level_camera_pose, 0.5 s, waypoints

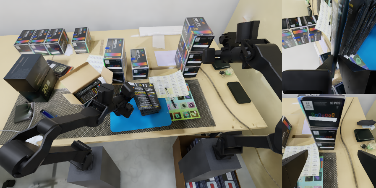R 341 450 535, -7 66 75, 100 2 8, 86. L -42 607 427, 63 42 66, -41 90 -18, 6. Camera 719, 0 81 58, 100 0 0
R585612384493566575600502508086 L489652357563542566459590482006

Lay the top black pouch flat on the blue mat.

L474650346550549571454585474000
